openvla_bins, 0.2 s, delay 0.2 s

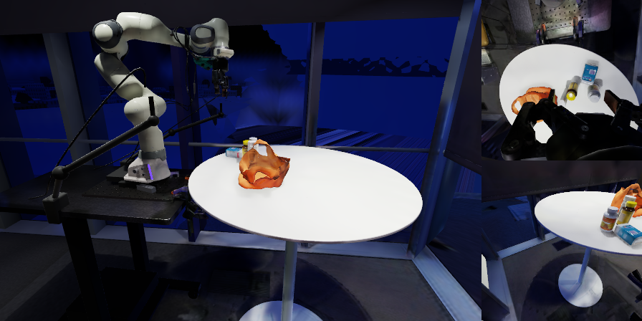R -94 -310 1252, 2 100 8, 30 -9 95, 87. Camera 435, -1 -94 -33

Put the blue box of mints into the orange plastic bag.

134 144 134 133 131 129 253
